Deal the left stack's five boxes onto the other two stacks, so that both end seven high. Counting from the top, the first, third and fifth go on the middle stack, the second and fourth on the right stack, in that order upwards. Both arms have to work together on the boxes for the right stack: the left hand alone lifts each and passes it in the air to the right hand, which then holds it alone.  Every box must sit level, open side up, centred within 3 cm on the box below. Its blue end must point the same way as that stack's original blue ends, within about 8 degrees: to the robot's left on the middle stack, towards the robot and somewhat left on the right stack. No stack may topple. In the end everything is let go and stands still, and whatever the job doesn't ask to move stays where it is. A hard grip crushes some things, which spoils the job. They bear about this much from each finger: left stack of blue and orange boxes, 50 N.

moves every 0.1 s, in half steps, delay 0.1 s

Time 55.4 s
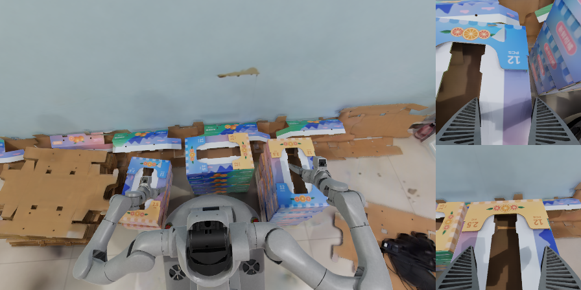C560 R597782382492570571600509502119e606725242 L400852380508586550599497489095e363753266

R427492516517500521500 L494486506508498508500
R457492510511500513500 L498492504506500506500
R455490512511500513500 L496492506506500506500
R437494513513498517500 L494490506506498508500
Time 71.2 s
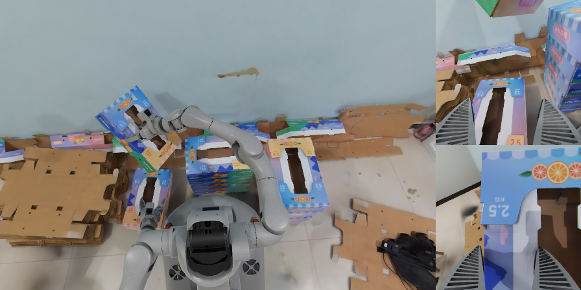C560 R389755415423561517539524589093e523720365 L400837358488560579598518501118e395749214

R570482508509488480500 L499524510492504494500
R576492502507486480500 L497526510492504494500
R578494502505486480500 L497526512490504494500
R578498500505486480500 L497526512490502494500
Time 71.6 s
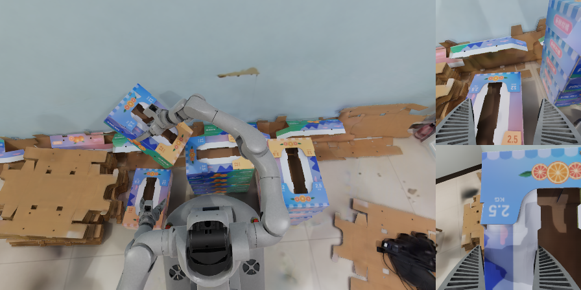C560 R403753415430570512532515594093e526709365 L400842359492565575599514498118e393753218

R580504500505488480500 L499526512490502496500
R580508498503488480500 L497526512490504496500
R550504499503492488500 L497516510494502496500
R548506498503494488500 L499516510494502496500
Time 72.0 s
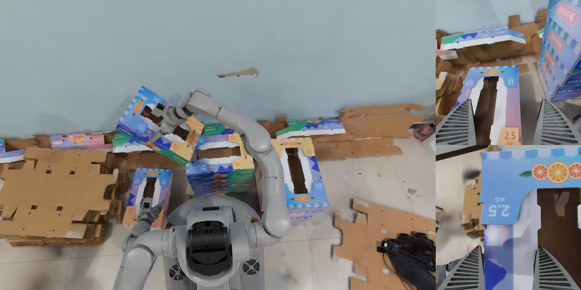C560 R416754415438578508525510596093e531703365 L399847361496570571599510496118e390758222

R562516493501490484500 L502522508492502496500
R576520494501490482500 L497526512492504496500
R550508497501494488500 L497516510494502496500
R550512495501494488500 L498516508494502496500
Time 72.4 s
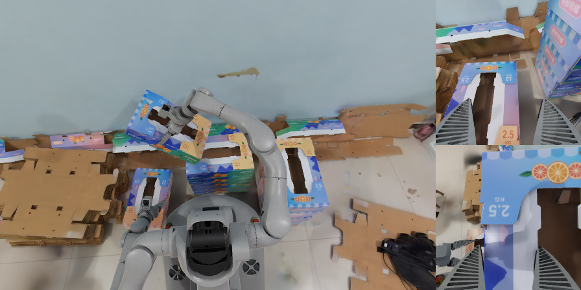C560 R426758413444583505520508598093e534700365 L399851362499573568600507495118e388761226

R563522491501492484500e530470494 L499522510492502496500
R575526492501490482500e534468494 L497528512490502496500
R544506496503494490500 L499516510494502496500
R544510496502494492500 L499516510494502496500
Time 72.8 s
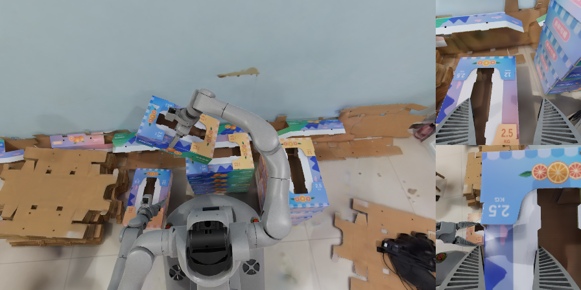C560 R438762411453588502515506599093e539695364 L399855364502577564600503493118e386764231

R560524493501492486500 L499524510492502496500
R575530492499492484500 L497528512490504496500
R546514494501494490500 L503518510494504496500
R546516494501494490500 L501516510494502496500
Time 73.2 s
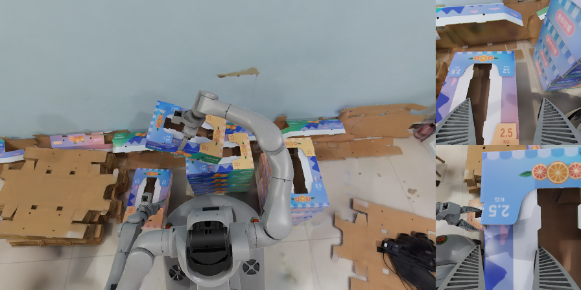C560 R449767409460592499511505599093e544694364 L398860366505580560600500492118e384767236

R559526491499492486500 L503524510492502494500
R569534491499492484500 L501528512490502494500
R544520494501496490500 L501518510494502496500
R544520492500496492500 L503518510494502498500
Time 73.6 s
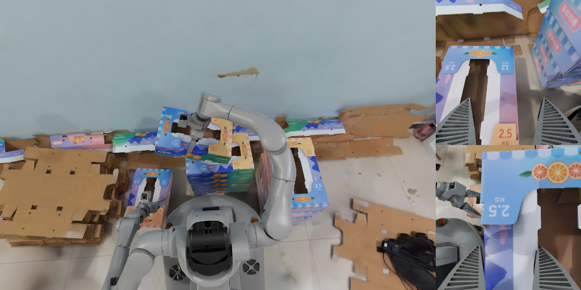C560 R458772408468595497506505600093e547693363 L398864367508582556600497491118e382769241

R559530491499494488500 L505526510492502496500
R569538491499492486500 L501528514492502494500
R544522494501494490500 L499518510494502496500
R544524492499496490500 L501518510494502498500
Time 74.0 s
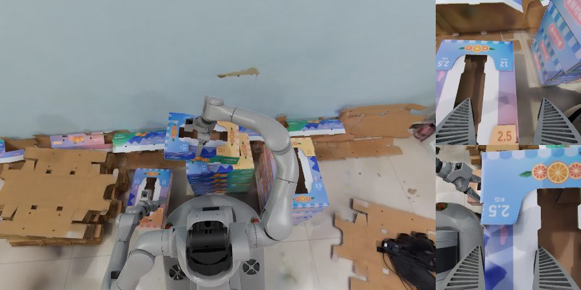C560 R469779406476597495502506600093e552692363 L398869369511585552599493490118e380772248

R555534491499494488500 L505526510494504496500
R565544489499494486500 L503528514492502496500e480498541
R542526492498496492500 L499516512
R536528492498496494500 L495514516498502500500
